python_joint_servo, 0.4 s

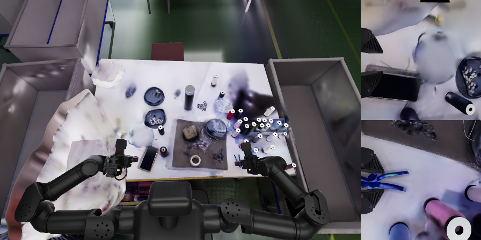R joints -71 -105 93 -125 -103 49 -19, 282 -446 241, 21 3 -98, 15 -99 0, 28. L joints -110 90 -108 -145 151 40 71, 307 229 380, 30 -5 -95, -18 -98 0, 31. Camera 64 -36 1487, 39 -2 -92, -4 -100 1
right.servo_j([-1.231, -1.835, 1.616, -2.175, -1.793, 0.848, -0.338])
right.gripper.move(0.028)
left.servo_j([-1.928, 1.567, -1.892, -2.533, 2.637, 0.706, 1.240])
left.gripper.move(0.031)

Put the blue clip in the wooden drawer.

right.servo_j([-1.320, -1.912, 1.386, -2.209, -2.031, 1.124, -0.425])
right.gripper.move(0.000)
